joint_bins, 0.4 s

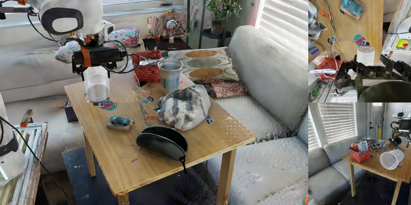R joints 29 -36 -18 -149 1 117 -80, 358 102 110, -2 21 -98, -100 -7 0, 88. Camera 417 -823 647, 13 80 -58, 99 -16 0

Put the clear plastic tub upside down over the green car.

129 132 127 121 129 138 127 254
